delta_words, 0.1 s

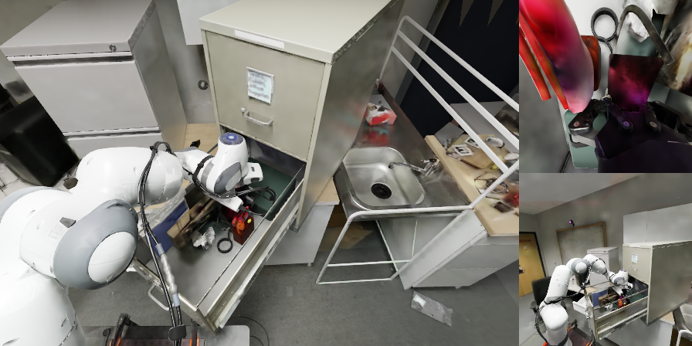R -82 819 550, 0 100 0, -83 0 55, 50. Camera 1006, 0 75 66, 100 0 0

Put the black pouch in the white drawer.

R right 3 up 13 away 9 tipaway 0 close 40
